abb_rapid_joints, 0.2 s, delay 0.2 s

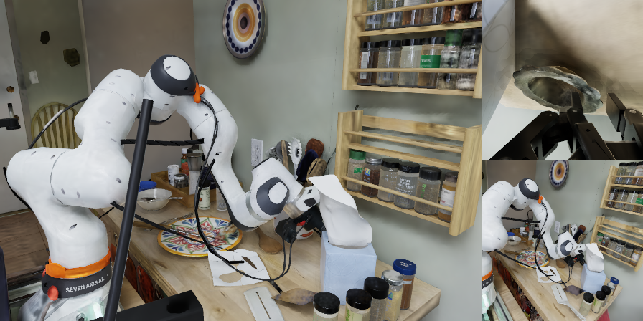R joints -141 -52 130 -126 1 193 36, 642 -185 26, 46 -52 -72, 50 82 -27, 32. Camera -130 -726 542, 58 77 -26, 80 -60 0
MoveAbsJ [-141.1,-51.8,130.5,-126.1,0.9,192.5,35.5], vmax, fine, tool0;
g_MoveTo 32.2;

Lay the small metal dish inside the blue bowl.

MoveAbsJ [-140.9,-51.6,130.3,-126.5,0.8,192.2,35.4], vmax, fine, tool0;
g_MoveTo 32.1;
